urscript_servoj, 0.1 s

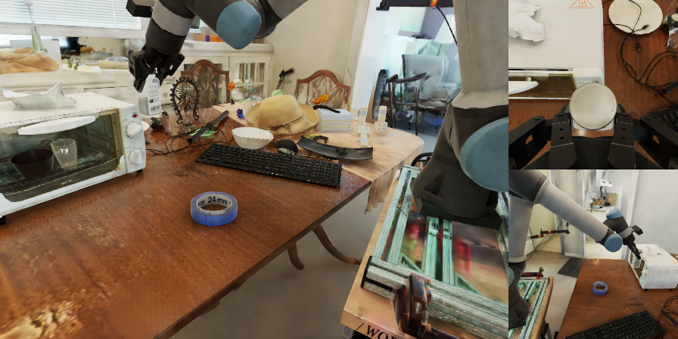R joints -185 -69 105 -161 -97 10, 696 50 268, 54 -16 -83, -28 -96 0, 39. Camera 241 653 388, 26 -87 -42, -95 -31 6
servoj([-3.2219, -1.1961, 1.8386, -2.8047, -1.6870, 0.1732])
rq_move(139)

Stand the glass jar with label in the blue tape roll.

servoj([-3.2114, -1.2992, 2.1753, -3.0592, -1.6087, 0.0504])
rq_move(255)
